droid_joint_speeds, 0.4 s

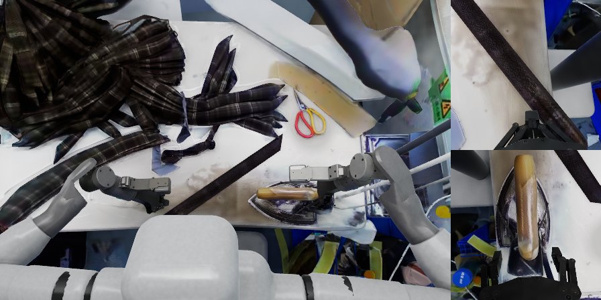R joints 122 96 -126 -126 14 29 79, 261 -290 178, 0 28 -96, 100 -1 0, 71. L joints -4 67 31 -121 -19 32 -60, 240 143 60, -10 -59 -80, -99 -2 14, 0. Camera 55 -45 1156, 32 1 -95, 1 -100 0

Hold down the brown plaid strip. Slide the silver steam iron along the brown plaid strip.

done
